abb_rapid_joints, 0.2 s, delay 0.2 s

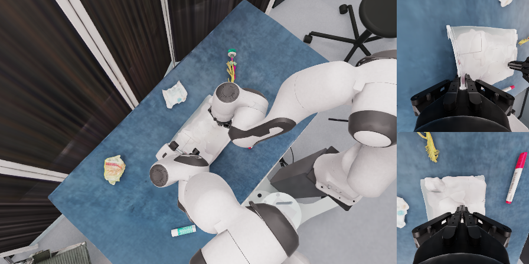R joints 7 16 11 -139 -7 155 68, 463 -88 57, 0 0 -100, -100 -3 0, 1. L joints -2 20 -12 -140 -55 155 -5, 449 95 30, -1 -42 -91, -4 -91 42, 10. Camera 303 217 1210, 17 -18 -97, -74 -67 0
T_ROB_R: MoveAbsJ [7.1,16.4,11.0,-139.0,-7.4,154.7,67.8], vmax, fine, tool0;
T_ROB_R: g_MoveTo 1.3;
T_ROB_L: MoveAbsJ [-2.1,19.9,-11.8,-139.9,-54.9,154.5,-4.6], vmax, fine, tool0;
T_ROB_L: g_MoveTo 9.5;

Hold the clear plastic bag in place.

T_ROB_R: MoveAbsJ [7.5,18.8,10.3,-137.8,-8.1,156.0,68.6], vmax, fine, tool0;
T_ROB_R: g_MoveTo 0.1;
T_ROB_L: MoveAbsJ [-2.1,19.2,-12.0,-140.5,-54.8,154.4,-5.1], vmax, fine, tool0;
T_ROB_L: g_MoveTo 0.0;
